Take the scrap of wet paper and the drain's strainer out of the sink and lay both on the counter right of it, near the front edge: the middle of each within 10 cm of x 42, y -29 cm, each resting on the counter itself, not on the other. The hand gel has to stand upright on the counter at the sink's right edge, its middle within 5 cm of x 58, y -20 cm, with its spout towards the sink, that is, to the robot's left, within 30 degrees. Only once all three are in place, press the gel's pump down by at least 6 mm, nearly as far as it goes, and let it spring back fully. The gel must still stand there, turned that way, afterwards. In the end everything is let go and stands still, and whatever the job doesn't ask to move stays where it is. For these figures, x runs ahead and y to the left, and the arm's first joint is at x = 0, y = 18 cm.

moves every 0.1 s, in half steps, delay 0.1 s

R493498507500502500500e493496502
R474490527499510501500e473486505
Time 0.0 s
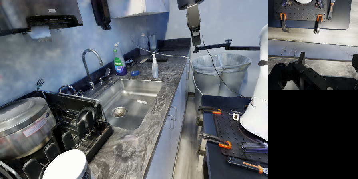C527 R546526363514597482464488408087e651456341

R443480562500520503500e442470511
R410472607500534506500e403454520
R383468657501546504500e362444533
R367474708503556503500e328440553
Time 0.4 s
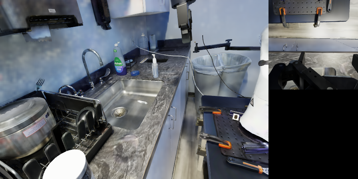C527 R539524370508598481456486411087e645453343

R365488759504564499500e300446579
R401498699504548496500e341462569
R413514728506550494500e336478589
R425528761511556494500e335496604
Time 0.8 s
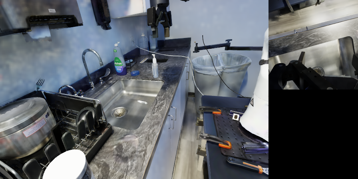C527 R523523402499598481433485427087e624446350

R448518709510544496500e374502584
R465534742511550494500e367516602
R486548768514554491500e369532618
R492536709513542493500e400530595
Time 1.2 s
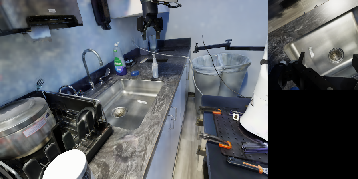C527 R517528435495599486417488445087e606446362

R510550725513542490500e401542605
R524558725515542490500e408552609
R536560727517542488500e418560610
R543558700515536490500e432560601
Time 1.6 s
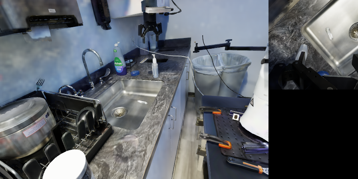C527 R520537468496600493407494464087e594451376

R530542647513526490500e450548577
R513518588508516494500e468532547
R498498545506510494500
R493488521504506496500
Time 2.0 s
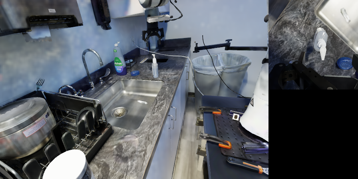C527 R526545488499600498403498476087e587457387

R496486513503504497500
R500488508
R502492507
R503494506
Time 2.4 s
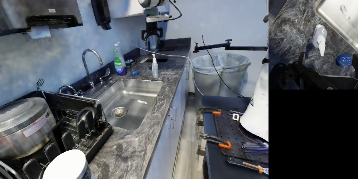C527 R525544490498600500403498477087e586458388

R503498503
hold
hold
hold
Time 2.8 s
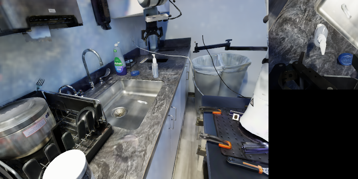C527 R525543490500600500402500478087e585458388

hold
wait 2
R501510499500498500500
R501522499500494500500
R503552500500490500483
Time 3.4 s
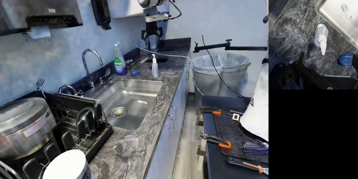C527 R525544491500600500402500478087e585459388

R504578501501484501483
R504594504503480503486
R503604503503482503487
R503604500501486504491
